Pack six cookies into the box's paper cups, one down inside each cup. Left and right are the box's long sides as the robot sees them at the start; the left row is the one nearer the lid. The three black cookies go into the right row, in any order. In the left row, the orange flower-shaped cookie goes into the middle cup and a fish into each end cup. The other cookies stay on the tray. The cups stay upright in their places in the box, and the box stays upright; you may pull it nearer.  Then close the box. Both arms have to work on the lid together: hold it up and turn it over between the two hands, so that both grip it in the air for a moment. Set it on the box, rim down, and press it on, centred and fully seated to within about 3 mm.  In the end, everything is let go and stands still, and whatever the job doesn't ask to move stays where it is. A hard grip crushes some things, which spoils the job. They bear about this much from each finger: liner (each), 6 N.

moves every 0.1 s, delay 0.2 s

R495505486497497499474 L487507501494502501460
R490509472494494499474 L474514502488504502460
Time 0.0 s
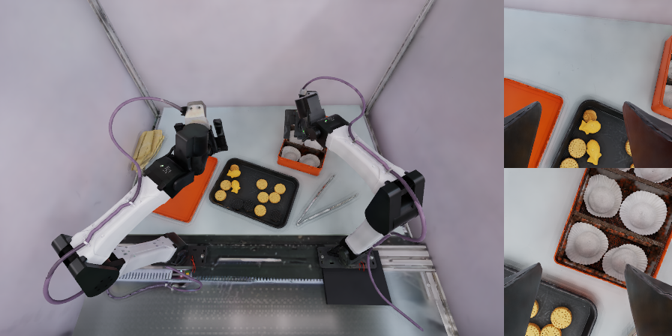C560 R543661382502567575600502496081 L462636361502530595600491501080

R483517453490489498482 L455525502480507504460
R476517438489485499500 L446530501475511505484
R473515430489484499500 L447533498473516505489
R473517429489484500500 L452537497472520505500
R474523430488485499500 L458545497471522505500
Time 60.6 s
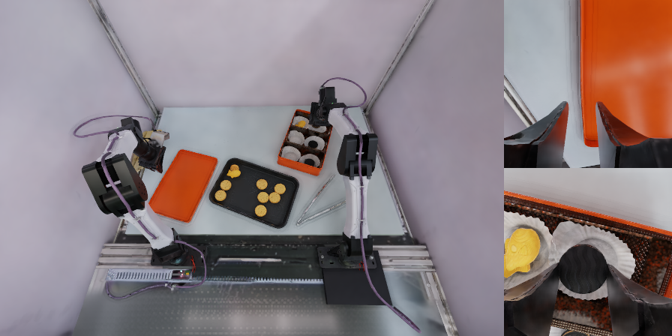C560 R577703432511575565599500483044 L394696364508597524595500469028

R500511501
R500507501
R500504502
R500504501
R500504500
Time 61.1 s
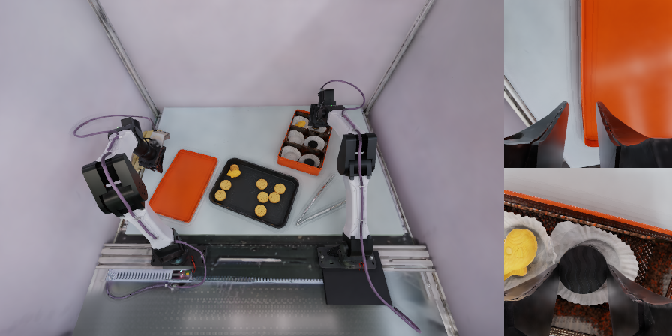C560 R577705432511575565599500483044 L394696364508597524595500469028

R501504500
R500504499
R500504499
R500503499
hold
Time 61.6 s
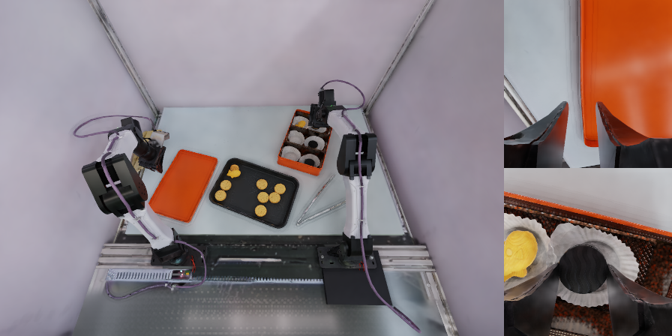C560 R577705432511575565599500483044 L394696364508597524595500469028

hold
hold
hold
R500500500500500500514
R500500500500500500507
R500500500500500500505
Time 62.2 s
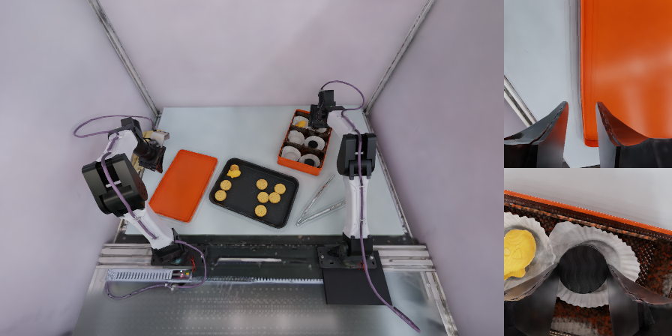C560 R577706432511575565599500483045 L394696364508597524595500469028

hold
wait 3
R500488500
R500477500
R499455498500501500516
R497434497501501500516
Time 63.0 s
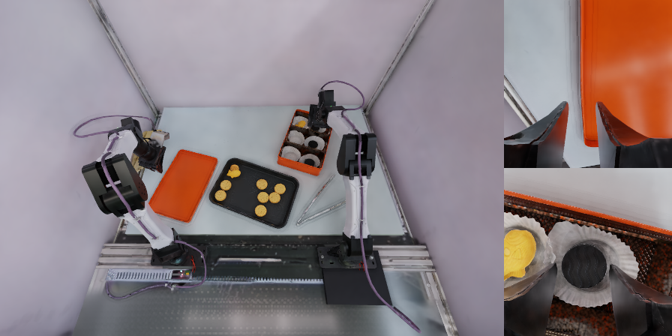C560 R577706431511576565599500483051 L394696364508597524595500469028

R476436484501502500512
R455449468
R437469451498503500500
R422474446500503500500
R419473449503504500500
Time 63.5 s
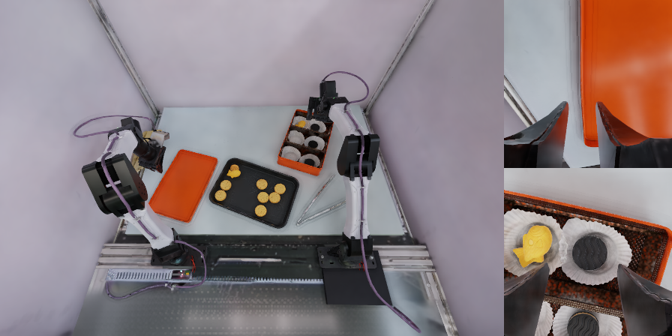C560 R570695426512577562598500482066 L394696364508597524595500469028

R426472457507507501500
R433474461508509501500
R437476461508510501500
R436478460508510501500
R434480458507509501500
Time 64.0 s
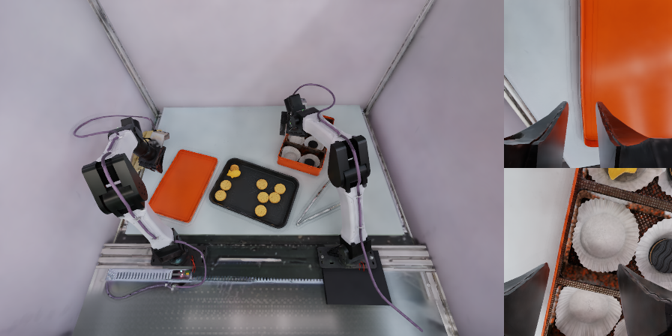C560 R538696406511579560599499483066 L394696364508597524595500469028

R435481455506509501500
R437483453505510500500
R438486451504510500500
R435488453504509500500
R436494455503509500500
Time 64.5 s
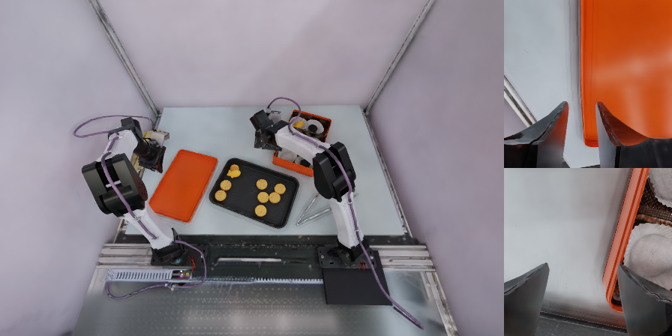C560 R510695389513577562598500480067 L394696364508597524595500469028

R443501455502509498500
R456503459501509496500
R465500464501509495500
R476496472502509495500
R484494477502508495500
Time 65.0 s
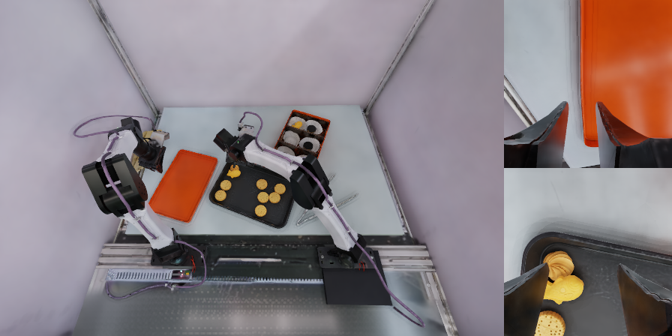C560 R482698373511577562597504477067 L394696364508597524595500469028

R498493483502506494500
R507492489502505494500
R512490493502504494500
R510488497503503495500
R509488497503502495500
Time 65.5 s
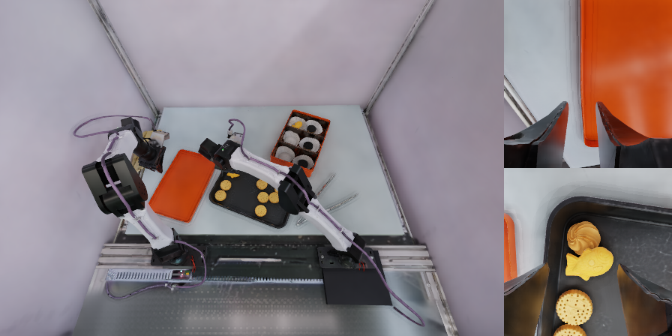C560 R476699368514578561596504472067 L394696364508597524595500469028

R507488498503502496500
R506489498503502496500
R503492498502501497500
R502497497
R501504497
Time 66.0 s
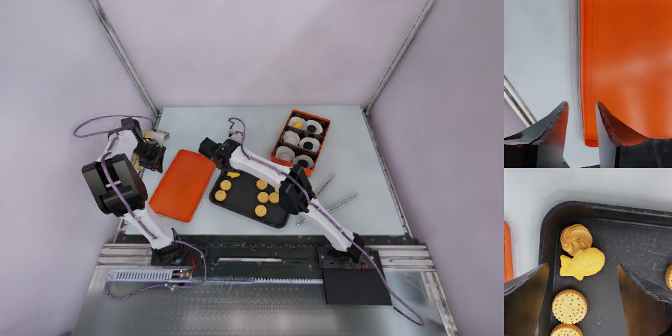C560 R477695368518576563595502470067 L394696364508597524595500469028

R501506498
R501505500
R500503500
hold
hold
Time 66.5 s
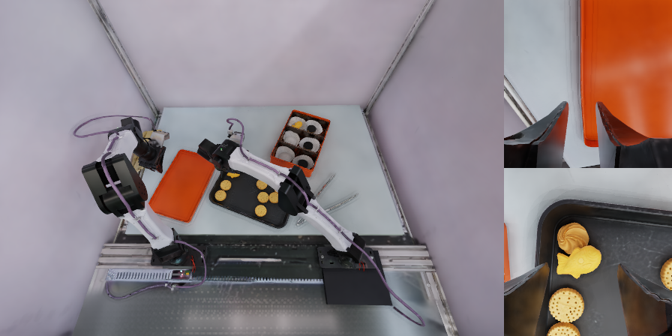C560 R478696367520575563595500470067 L394696364508597524595500469028

R496510502
R494518503
R494519503
R495523502
R496523501
R496518501
R496516502
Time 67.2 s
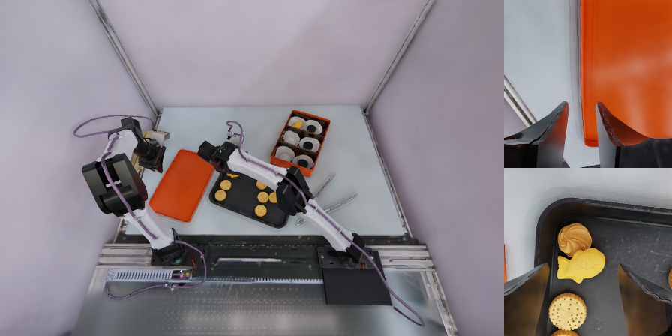C560 R477702368520576562595499470067 L394696364508597524595500469028

R497514502
R498515501
R498509501
R497504502502500503500
R498504502502500503500
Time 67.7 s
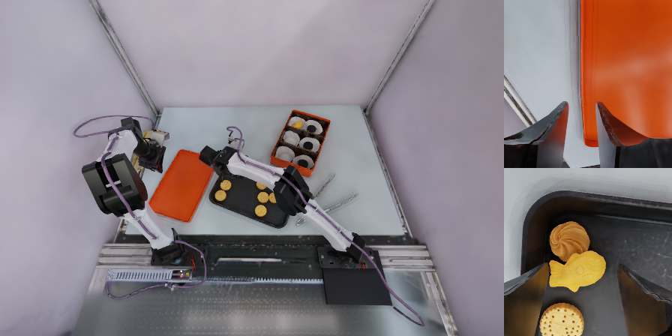C560 R478708367521576562595498470067 L394696364508597524595500469028

R499505501501500503500
R500500501
R500497501
R500497500
R500497500
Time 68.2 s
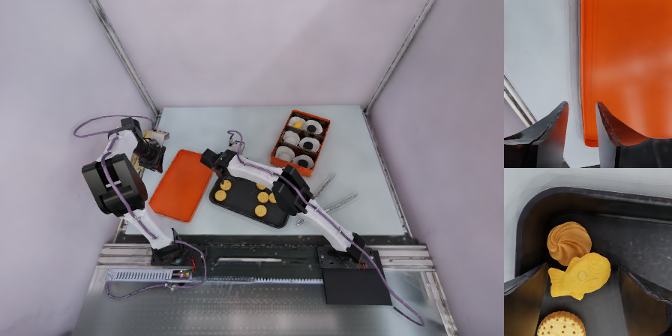C560 R477711368520575563595500470067 L394696364508597524595500469028

R500497500
R500497500
R500497500
R500497500
R500497500
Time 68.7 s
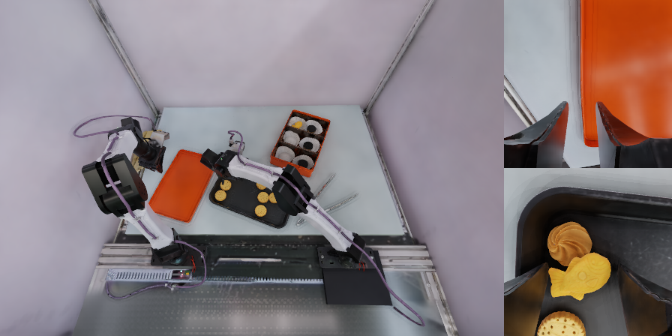C560 R477711368520575563595500470067 L394696364508597524595500469028

R500497500
R500497499
R499497499
R499498499
R499497499
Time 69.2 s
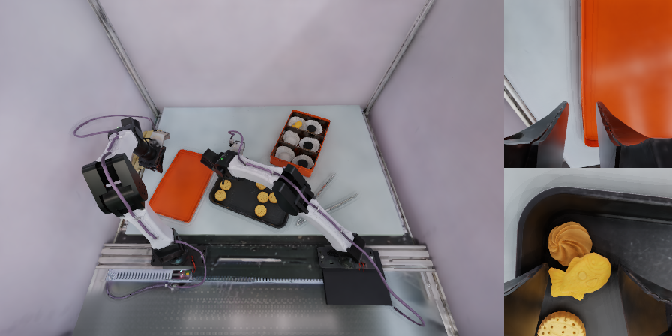C560 R477711368519575563595501470067 L394696364508597524595500469028

R499498499
R499498499
R499498499
R499498499
R500498500
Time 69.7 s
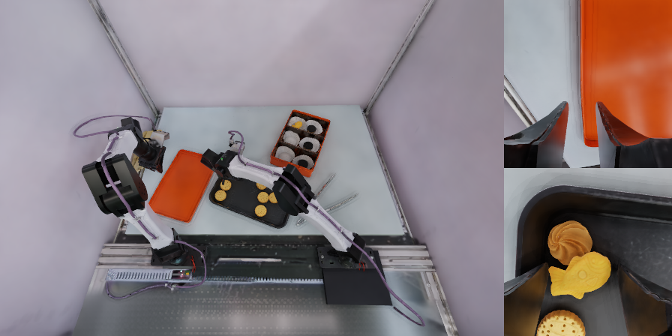C560 R477711367519575563596501471067 L394696364508597524595500469028

R500498500
R500498500
R500497500
R500498501
R501498501
R500498501
R500498501
R500498501501500500479
R500498501501500500479
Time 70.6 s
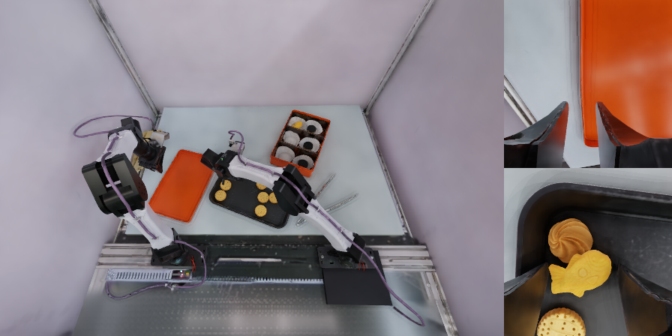C560 R477711367519576562596500471067 L394696364508597524595500469028

R499498501501500500485
R499498502501500500491
R500498502501500500491
R499497502501500501491
R499486502
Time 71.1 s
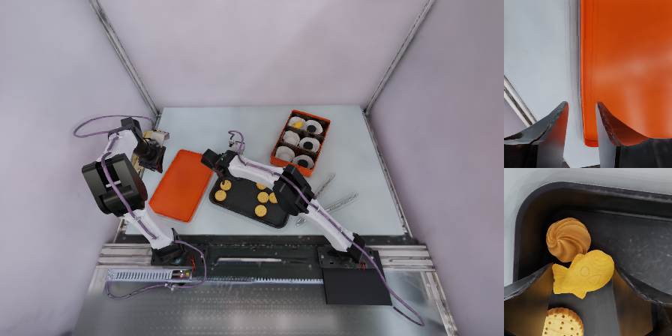C560 R477711367519576562596500471055 L394696364508597524595500469028

R499476502
R503456503502497501490
R506440504502495502490
R528441511501488502490
R547448520501482503490
R566468529501477503490
R567483539502473506490
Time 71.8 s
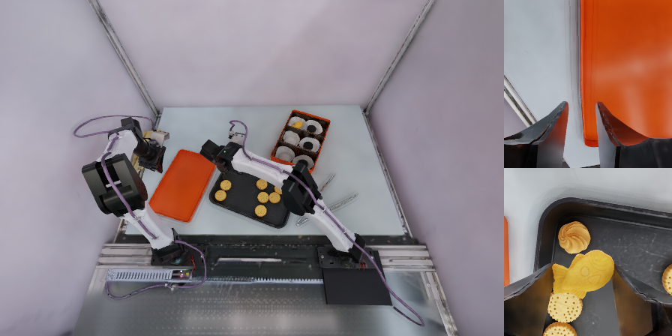C560 R484693367513576564598502478055 L394696364508597524595500469028

R558497543503469507490
R551504540503466507490
R544506536503465507490
R541504533503466508490
R534501529504468508490
